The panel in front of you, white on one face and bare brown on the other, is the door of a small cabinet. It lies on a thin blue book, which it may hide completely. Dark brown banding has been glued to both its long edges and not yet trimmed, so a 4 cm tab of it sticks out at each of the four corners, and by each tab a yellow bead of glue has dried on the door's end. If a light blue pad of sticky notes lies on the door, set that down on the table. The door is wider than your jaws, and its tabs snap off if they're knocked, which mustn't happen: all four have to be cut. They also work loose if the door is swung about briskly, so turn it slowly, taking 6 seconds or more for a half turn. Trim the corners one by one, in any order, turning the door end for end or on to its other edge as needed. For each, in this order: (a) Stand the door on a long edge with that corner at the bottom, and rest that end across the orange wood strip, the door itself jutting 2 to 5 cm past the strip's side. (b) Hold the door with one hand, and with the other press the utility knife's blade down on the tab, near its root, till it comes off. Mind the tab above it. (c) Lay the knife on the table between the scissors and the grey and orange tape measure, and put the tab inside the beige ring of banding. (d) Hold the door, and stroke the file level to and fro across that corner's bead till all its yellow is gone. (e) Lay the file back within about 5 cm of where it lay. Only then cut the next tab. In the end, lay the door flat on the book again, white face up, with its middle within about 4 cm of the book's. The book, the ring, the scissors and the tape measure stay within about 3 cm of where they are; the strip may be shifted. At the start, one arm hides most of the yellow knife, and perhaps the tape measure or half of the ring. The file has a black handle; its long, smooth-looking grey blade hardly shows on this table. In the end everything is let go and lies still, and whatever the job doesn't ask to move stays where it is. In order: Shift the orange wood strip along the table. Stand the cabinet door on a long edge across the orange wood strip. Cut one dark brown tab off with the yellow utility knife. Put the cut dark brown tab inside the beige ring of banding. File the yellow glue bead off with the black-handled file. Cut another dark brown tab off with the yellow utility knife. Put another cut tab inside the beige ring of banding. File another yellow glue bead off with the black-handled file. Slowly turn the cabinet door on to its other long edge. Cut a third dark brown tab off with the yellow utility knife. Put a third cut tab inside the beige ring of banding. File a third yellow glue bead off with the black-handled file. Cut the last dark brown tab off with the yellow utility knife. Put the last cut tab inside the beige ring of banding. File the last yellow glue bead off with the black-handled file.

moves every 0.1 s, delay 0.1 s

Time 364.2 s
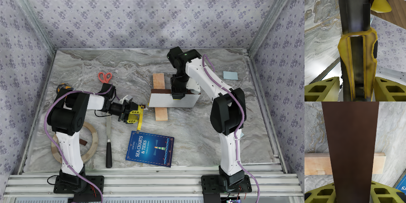C561 R532711381488599499504499400022 L493724362595527485530412535035

R498505501 L474481543511491516490
R498505501 L480489530508494514490
R499505501 L477495529508495518490
R499505501 L473499529507495521490
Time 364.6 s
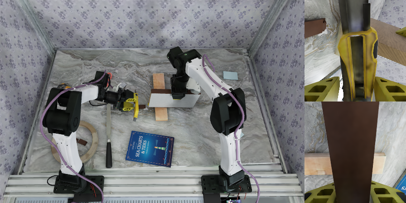C561 R532711381488599499504499400022 L488718374592538495538412530035

R499505501 L476499526506495518490
R499505501 L470503528506495520490
R498505501 L464509527504495523490
R498505501 L469509523503496520490
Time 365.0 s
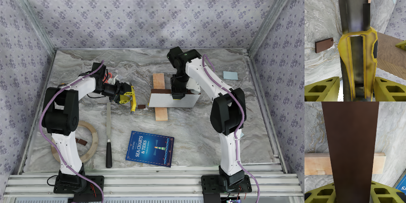C561 R532711381488599499504499400022 L483716383585553501551418525035

R498505501 L464511524503496521490
R499505501 L459513523502497524490
R499505501 L464513519501498521490
R499505501 L459512519502498522490
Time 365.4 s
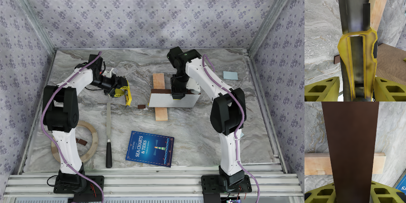C561 R532711381488599499504499400022 L477716391576565506562425522035

R498505501 L454513516501499524490
R498505501 L460512514501499521490
R499505501 L455512514501499523490
R499505501 L450513512500500525490
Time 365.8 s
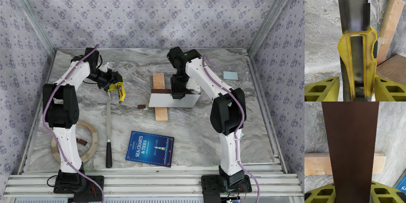C561 R532711381488599499504499400022 L467717397562578510575437519035

R499505501 L456512510499500522490
R498505501 L450513510499501523490
R498505501 L446513507497501525490
R499505501 L452512505498501522490
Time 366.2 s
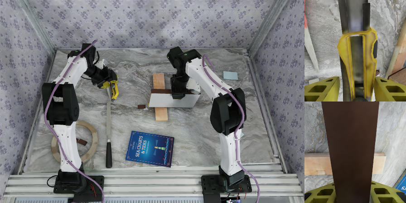C561 R532711381488599499504499400022 L458718402547588510586452517035

R499505501 L448512503497502524490
R499505501 L444512500496503526490
R498505501 L450510501496502523490
R498505501 L445512499495503524490
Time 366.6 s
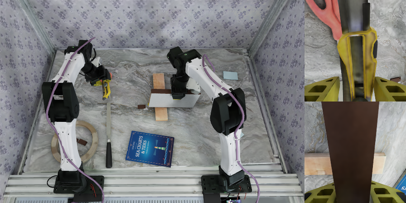C561 R532711381488599499504499400022 L447720405531595510593468515035

R498505501 L441512496494503525490
R499505501 L448511496495503522490
R499505501 L450515495494502521490
R499505501 L452518494494503521490
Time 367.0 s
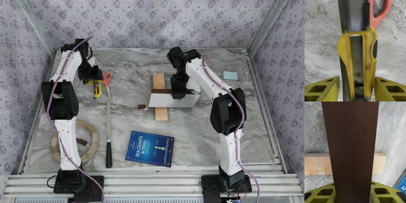C561 R532711381488599499504499400022 L438722405518598507597481513035

R498505501 L459526496494502518490
R499505501 L466529495494501515490
R499505501 L472526496495500511490
R499505501 L476525497496500509490
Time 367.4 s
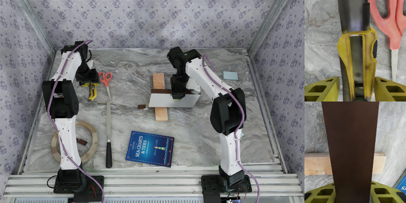C561 R532711381488599499504499400022 L432727404508600503599491511035

R498505501 L478524498497500508490
R498505501 L479524498497500508490
R498505501 L479522498498499507490
R499505501 L480521497498499507490
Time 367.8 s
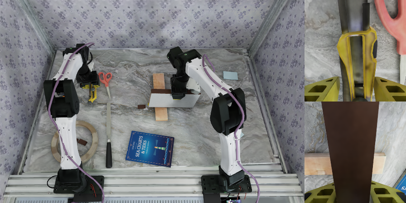C561 R532711381488599499504499400022 L431732404507600501599493510035

R499505501 L480520497498499507490
R499505501 L480519498498499507490
R498505501 L480518498498499507490
R498505501 L480517497497499507490
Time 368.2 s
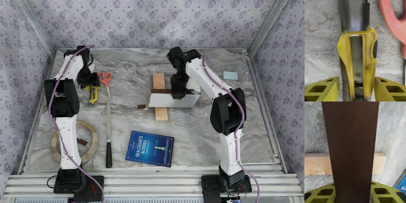C561 R532711381488599499504499400022 L431735405507600502599493510035

R499505501 L480515496497499507490
R499505501 L480513496497499507490
R499505501 L480511497498499507490
R498505501 L480510497498499507490
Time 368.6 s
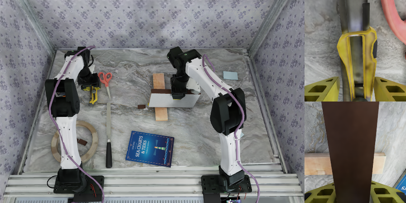C561 R532711381488599499504499400022 L431736404507600501599493510035

R498505501 L480510497498499507490
R498505501 L482509496498499506490
R499505501 L488507496498499505490
R499505501 L494503498499500503490
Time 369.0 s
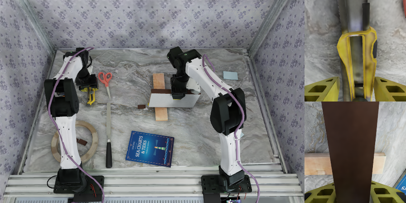C561 R532711381488599499504499400022 L427738404503600500599497511035

R499505501
R498505501
R498505501 L502499501
R498505501 L502499501
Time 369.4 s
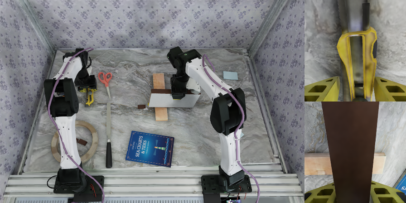C561 R532711381488599499504499400022 L426739404501600499599499511035

R499505501 L502499501
R499505501 L502499500
R499505501 L502499500
R499505501 L502499500
R499505501
R498505501
R498505501 L501499500500500500517
R499505501 L501499500500500500517
R499505501 L501499500500500500516
R499505501
R498505501
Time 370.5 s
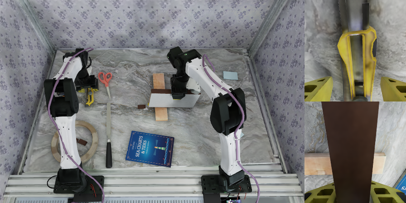C561 R532711381488599499504499400022 L426739404501600499599499511051

R498505501
R498505501 L500494500
R499505501 L500488500
R499504501 L500474500502499500500
R499505501 L501461500
R499505501 L506456496501495499500
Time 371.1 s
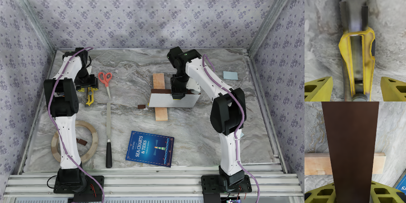C561 R532711381488599499504499400022 L426737404501600499599499511051

R499505501 L510451494501492497500
R498505501 L519460488499485495500
R498505501 L527466483497480494500
R498505501 L535471482497475492500
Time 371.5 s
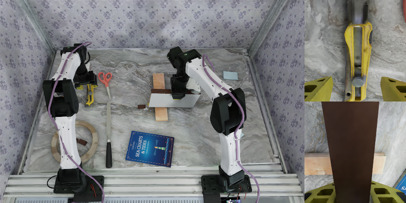C561 R532711381488599499504499400022 L427731403501600498598499518051

R499505501 L539475482496473491500
R499505501 L539479480495471490500
R499505501 L538482478494470489500
R499505501 L538483477493469489500
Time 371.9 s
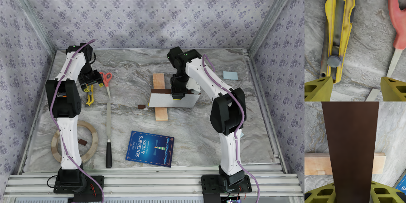C561 R532711381488599499504499400022 L437729399508599494590495543051

R499505501 L538482479494469489500
R498505501 L539481481495469489500
R498505501 L539481482495469489500
R499505501 L539481486497469489500
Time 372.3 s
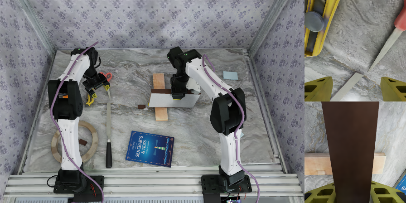C561 R532711381488599499504499400022 L446729393516598488577495563051

R499505501 L539482488497469489500
R499505501 L540482489497469489500
R498505501 L540482490497469488500
R499505501 L540483490497469488500
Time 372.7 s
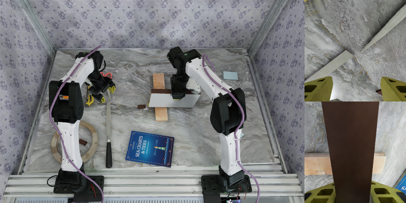C561 R532711381488599499504499400022 L455728388525596487557496582051

R499505501 L540483490497469488500
R499505501 L540483491497469488500
R498505501 L540482491497470488500
R498505501 L540483492498471488500
